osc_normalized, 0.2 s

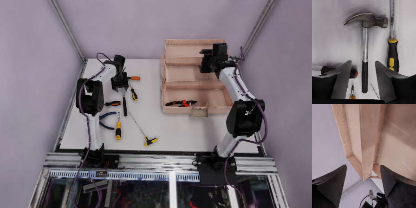R 505 -232 263, 81 1 -59, -59 -1 -81, 66. L 441 240 62, 29 7 -95, 21 -98 -1, 49. Camera -205 -8 944, 52 2 -85, 3 -100 -1

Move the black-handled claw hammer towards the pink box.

[0.000, 0.000, 0.000, 0.000, 0.000, 0.000, -0.43, 0.009, 0.004, -0.115, -0.004, 0.005, 0.005, -0.03]
